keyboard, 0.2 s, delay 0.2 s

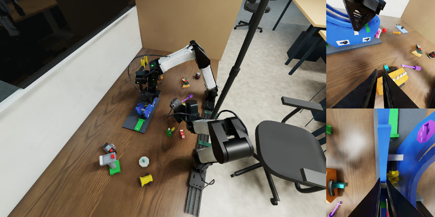R -77 691 590, -12 97 -19, -95 -5 31, 10. L 76 688 533, -42 49 76, 74 -30 60, 12. Camera 782, 0 79 62, 100 0 0

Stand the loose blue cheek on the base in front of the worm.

R> a2 r1 x10
